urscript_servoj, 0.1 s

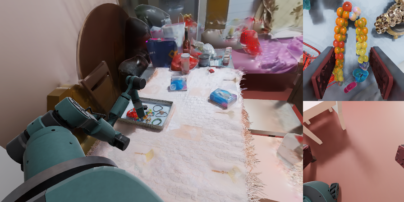R joints 68 -84 70 132 -19 -61 -157, 353 -413 39, 64 1 -77, -1 -100 -3, 86. L joints -116 -69 73 -94 -17 113 36, 475 666 20, 1 0 -100, -34 -94 0, 33. Base. Head 52 42. Camera 189 40 668, 42 67 -62, 76 -62 -16
servoj([1.1904, -1.4635, 1.2153, 2.3025, -0.3402, -1.0658, -2.7359]) # right
rq_move(0) # right
servoj([-2.0252, -1.1974, 1.2669, -1.6382, -0.2918, 1.9808, 0.6275]) # left
rq_move(158) # left
set_base([0.000, 0.000, 0.0000])
set_head([0.9104, 0.7402])

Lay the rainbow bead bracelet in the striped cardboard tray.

servoj([-2.0235, -1.1998, 1.2669, -1.6476, -0.2896, 1.9884, 0.6257]) # left
rq_move(126) # left
set_base([0.000, 0.000, 0.0001])
set_head([0.9085, 0.7406])
